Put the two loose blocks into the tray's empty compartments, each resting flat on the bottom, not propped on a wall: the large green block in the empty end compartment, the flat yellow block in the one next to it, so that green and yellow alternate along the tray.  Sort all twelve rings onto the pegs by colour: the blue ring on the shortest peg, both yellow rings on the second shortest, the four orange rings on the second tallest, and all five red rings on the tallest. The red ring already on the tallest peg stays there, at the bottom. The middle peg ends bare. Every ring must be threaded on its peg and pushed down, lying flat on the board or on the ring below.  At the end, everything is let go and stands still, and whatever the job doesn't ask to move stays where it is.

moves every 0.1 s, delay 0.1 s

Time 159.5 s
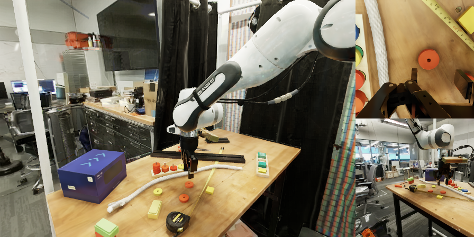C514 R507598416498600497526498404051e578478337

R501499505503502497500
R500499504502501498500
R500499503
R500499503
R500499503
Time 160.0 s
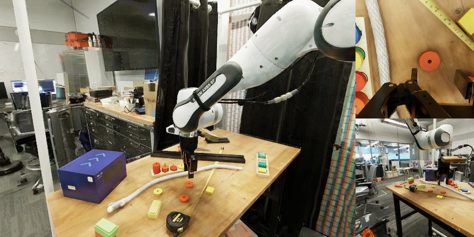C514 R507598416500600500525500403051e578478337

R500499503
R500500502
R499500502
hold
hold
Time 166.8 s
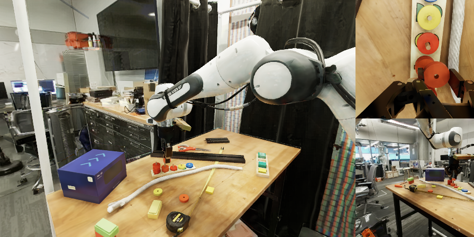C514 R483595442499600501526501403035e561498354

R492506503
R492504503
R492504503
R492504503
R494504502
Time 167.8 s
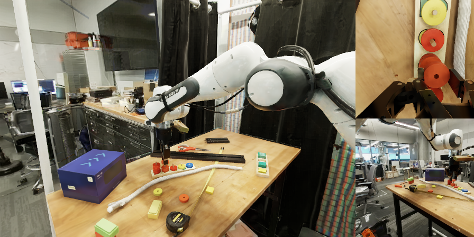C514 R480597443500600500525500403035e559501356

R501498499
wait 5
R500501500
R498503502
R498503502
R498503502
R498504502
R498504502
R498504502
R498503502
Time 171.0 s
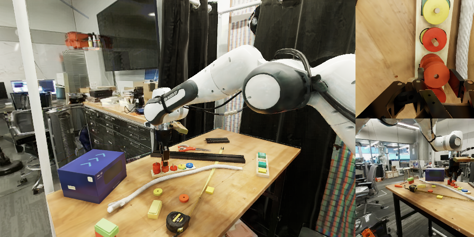C514 R480600443500600500525500403035e558503357

R502513498
R503510498
R503506498
R502502498500499500515
R502500498500499500515
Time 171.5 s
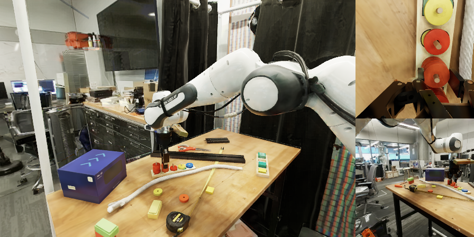C514 R480603443500600500524500403035e557504357

R502496498500499500515
R502492498500499500507
R503476495
R505459492
R510459481
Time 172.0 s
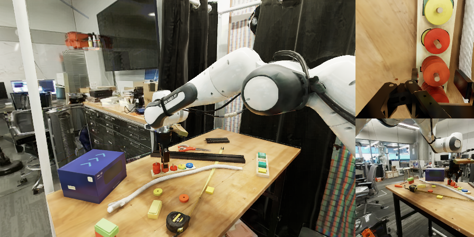C514 R479600444499600501525501403050e558502356

R516464470
R523478459
R528489452498500497500
R531495450
R531497451
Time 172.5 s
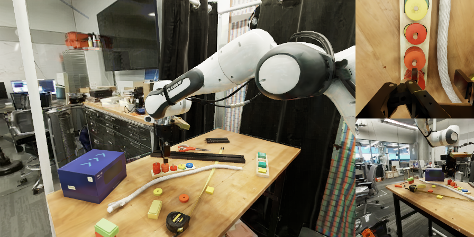C514 R482592433499600499525499403050e563493350

R531497452
R531496452
R531495453
R532495453
R531495454503499499500
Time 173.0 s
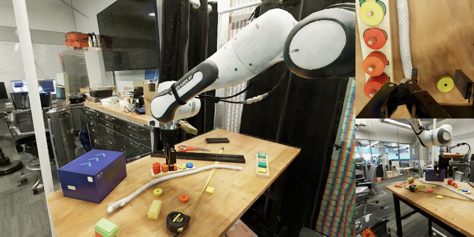C514 R489592417499600497524497403050e570484341

R531496454503499499500
R525496466503499499500
R523500470503499498500
R520503474503499498500
R518506476503499498500
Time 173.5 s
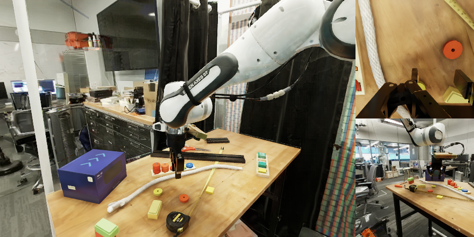C514 R495592405499600497524498403050e577478334

R515508479503499499500
R513507483503499499500
R511506487503499499500
R510504489503498499500
R509503490503498499500
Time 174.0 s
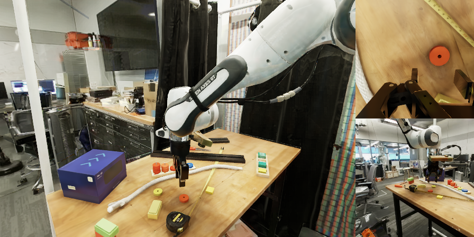C514 R498597399499600497523498403050e579476331

R508503490503498499500
R508502490503498498500
R507501491503499498500
R506499494503499499500
R505498496503498499500
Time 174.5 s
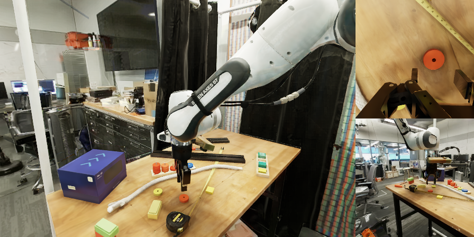C514 R499599397499600497523498403050e580476331

R505497497503498499500
R505496497503498499500
R505496498503498499500
R505496498503498499500
R504496497
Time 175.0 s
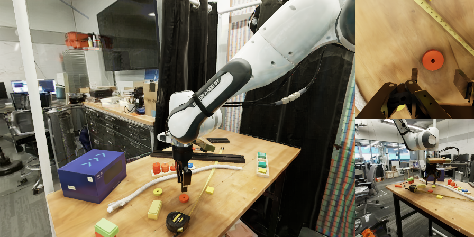C514 R500599397499600499524499403050e581475330

R503497498
R502498499
hold
R501501502
R500502503
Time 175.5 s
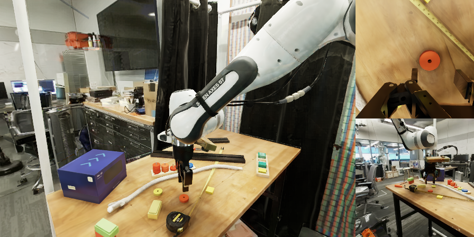C514 R501598396500600500525500403050e582475329

R500502502
R499501502
R499501501
R498501501
R498501501
R498501501
R499511501
R499519501
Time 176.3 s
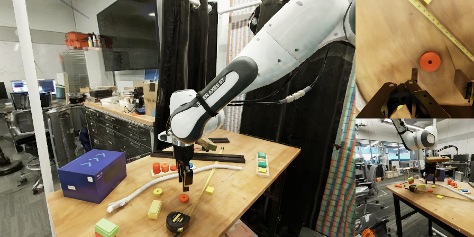C514 R501598396500600500525501403050e581475330

R499525501
R500525501
R500522500
R500517500
R499513500
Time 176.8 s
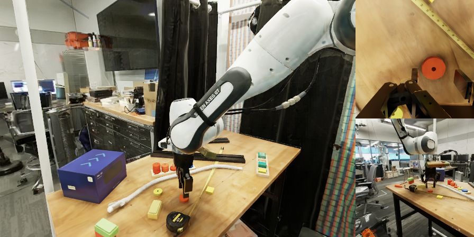C514 R501606396500600501525501403050e578477332

R499508499
R499508499
R500508499
R500507499
R500507499
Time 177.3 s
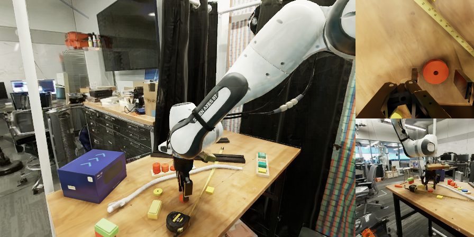C514 R501609397500600501525501403050e577478333

R500506499
R499505499
R499504499
R500503498
R500502498
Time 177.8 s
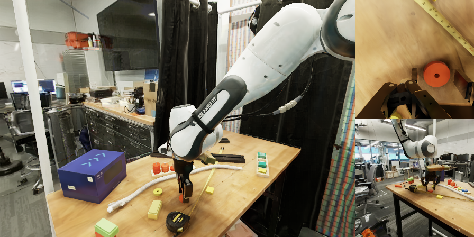C514 R501610397501600501525501403050e576478333

hold
hold
R499500499499500500471
R499500499499500500471
R499500499499500500474
R499500499499500500484
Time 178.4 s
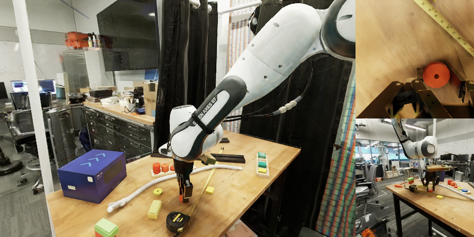C514 R501611396500600501525501403035e576478333

R499500499499500500486
R499500499499500500486
R499500499499500500486
hold
hold
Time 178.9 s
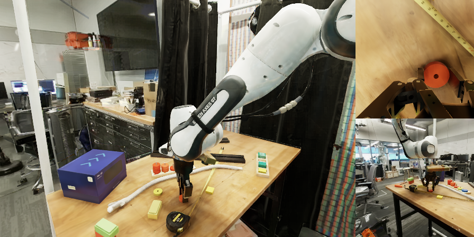C514 R501611396500600500525500403035e576478333

hold
R500479500
R500457501
R498445506
R497439510
R496449519
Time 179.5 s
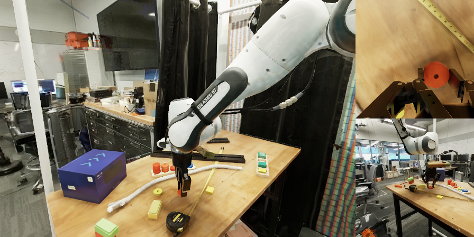C514 R498600397499600499525500403035e578477332

R496461526
R494477534
R491487539
R487495544
R484500546
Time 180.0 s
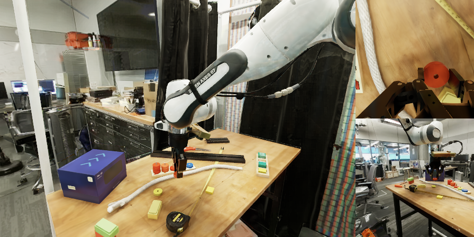C514 R495590407498600500525501403035e578477334

R482501548
R481501548
R480500548
R480499548
R480498549
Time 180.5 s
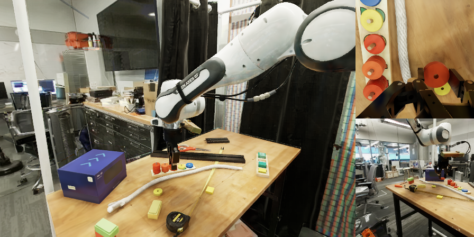C514 R489591423499600500525500403035e570484342

R481498548
R486498537
R487499533
R488500529
R489499527
